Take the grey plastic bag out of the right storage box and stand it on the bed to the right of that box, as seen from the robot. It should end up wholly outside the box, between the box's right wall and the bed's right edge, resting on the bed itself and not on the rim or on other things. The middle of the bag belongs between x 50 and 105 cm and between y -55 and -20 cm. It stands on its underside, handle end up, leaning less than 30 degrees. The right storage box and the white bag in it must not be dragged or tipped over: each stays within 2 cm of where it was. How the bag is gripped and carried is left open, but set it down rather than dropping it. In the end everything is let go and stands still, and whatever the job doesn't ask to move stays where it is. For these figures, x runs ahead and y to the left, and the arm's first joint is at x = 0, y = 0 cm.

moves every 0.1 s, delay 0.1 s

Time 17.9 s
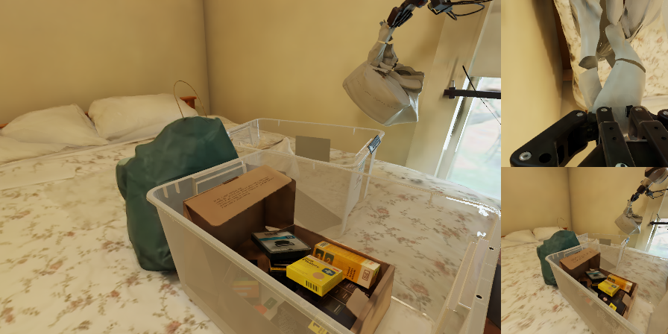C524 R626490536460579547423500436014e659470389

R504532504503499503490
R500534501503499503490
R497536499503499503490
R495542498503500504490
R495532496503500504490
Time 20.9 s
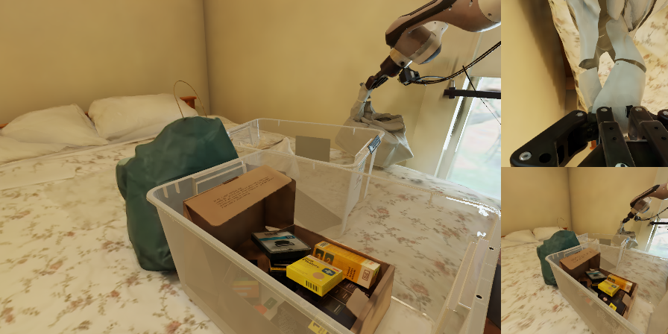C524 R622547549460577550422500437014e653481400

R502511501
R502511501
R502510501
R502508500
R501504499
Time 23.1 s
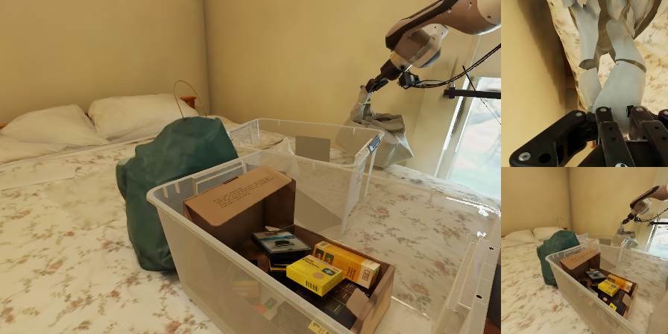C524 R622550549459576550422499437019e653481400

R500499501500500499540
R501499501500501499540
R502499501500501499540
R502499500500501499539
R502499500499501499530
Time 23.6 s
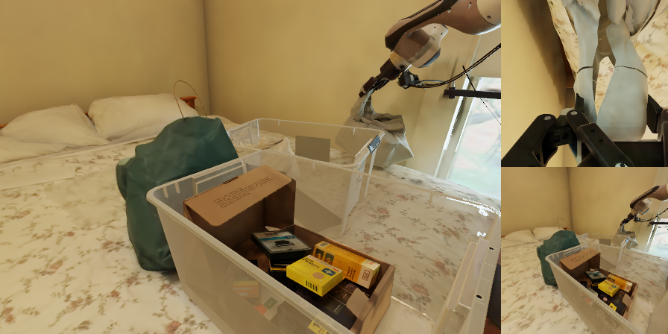C524 R622549549459576550422500437062e653481400

R506491494499500500522
R510483489499500500513
R516471479499500500505
R521462470
R524455462
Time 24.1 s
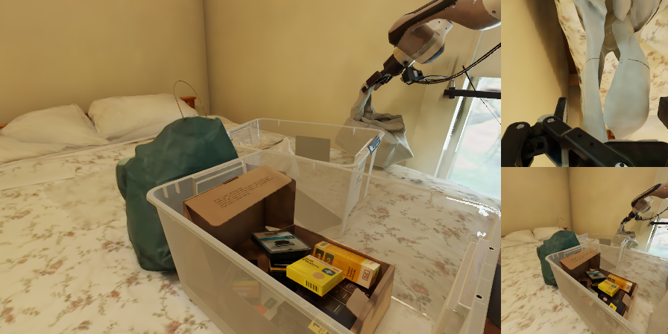C524 R625544548461576552422502438089e654478397

R525452456497499501500
R523456455496499501500
R521461456496499501500
R512477467496499501500
R504491477496499501500
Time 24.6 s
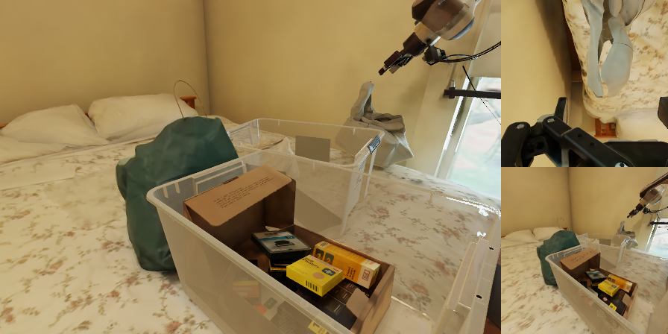C524 R635525538461575553421502438089e659467386

R499501486496499501500
R497506491497500501500
R497506494497500500500
R498504495
R498501497
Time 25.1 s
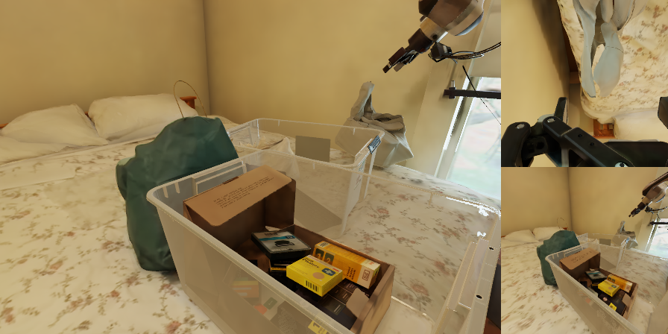C524 R636524534460576551421501438089e661464382

R499499497
R500498498
hold
hold
hold
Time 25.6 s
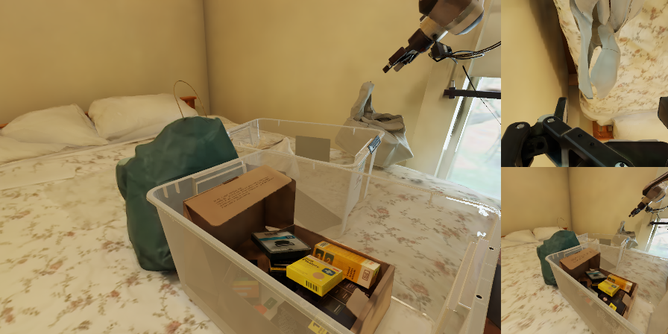C524 R635524533460577550422500438089e661464382

hold
hold
hold
hold
hold
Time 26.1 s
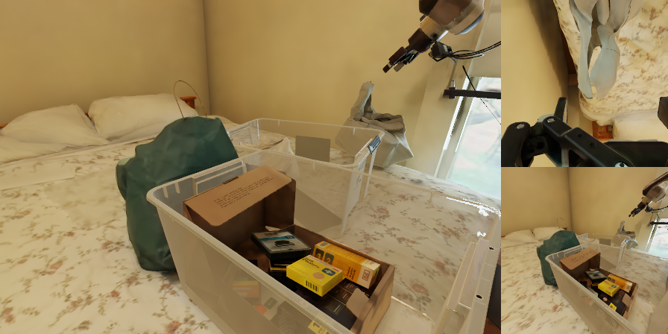C524 R635524533460577550422500438089e661464382

hold
hold
hold
hold
hold
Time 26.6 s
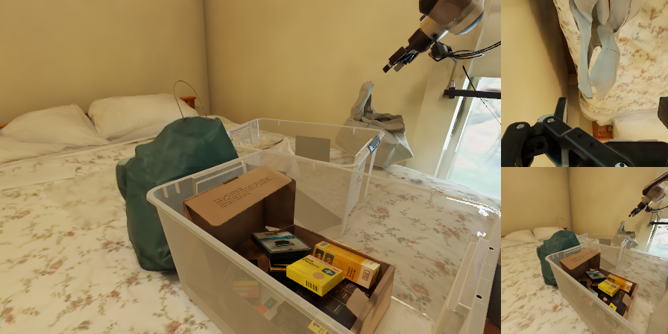C524 R635524533460577550422500438089e661464382

hold
hold
hold
hold
hold
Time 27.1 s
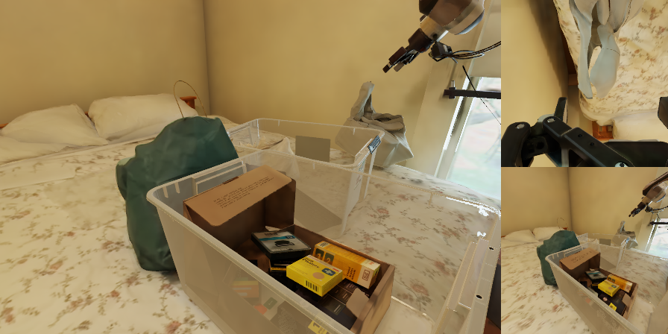C524 R635524533460577550422500438089e661464382

done
